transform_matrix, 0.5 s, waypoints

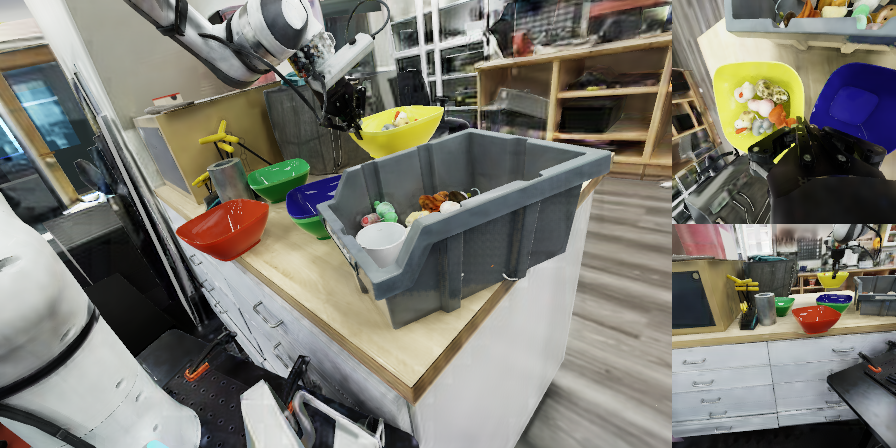R 621 -87 196, 33 -21 -92, -77 51 -39, 3. Camera -20 -419 357, 72 52 -46, 47 -85 -22
matrix: -0.553 -0.767 0.325 0.621 -0.833 0.510 -0.215 -0.087 -0.001 -0.390 -0.921 0.196; gripper: 0.003

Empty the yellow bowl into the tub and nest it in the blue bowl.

matrix: -0.553 -0.769 0.320 0.614 -0.833 0.511 -0.212 -0.084 -0.001 -0.384 -0.923 0.200; gripper: 0.000
